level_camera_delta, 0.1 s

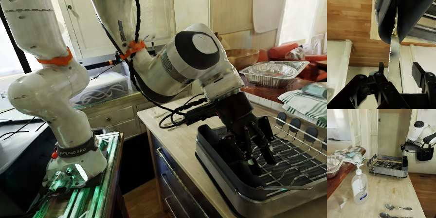R 184 299 292, 32 79 -52, 86 0 51, 48. Camera 509, -5 43 90, 99 11 0

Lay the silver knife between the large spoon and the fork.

R500500500500500500499
